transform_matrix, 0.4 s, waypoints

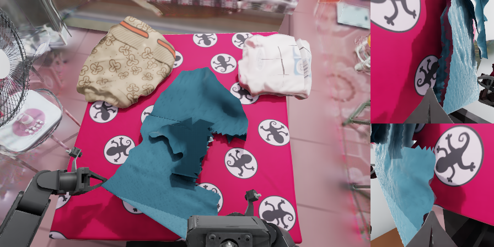R 155 -46 91, 25 70 -66, -12 -66 -74, 0. L 266 316 85, 19 -77 -61, 1 -62 78, 0. Camera 85 44 849, 46 2 -89, 3 -100 -1
right matrix: 0.960 -0.125 0.252 0.155 -0.270 -0.657 0.704 -0.046 0.078 -0.744 -0.664 0.091; gripper: 0.000
left matrix: 0.981 0.015 0.193 0.266 0.160 -0.624 -0.765 0.316 0.109 0.781 -0.614 0.085; gripper: 0.000

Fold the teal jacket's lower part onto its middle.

right matrix: 0.954 -0.065 0.291 0.218 -0.268 -0.618 0.739 -0.054 0.132 -0.783 -0.607 0.138
left matrix: 0.985 -0.038 0.170 0.309 0.110 -0.620 -0.777 0.289 0.135 0.784 -0.606 0.117
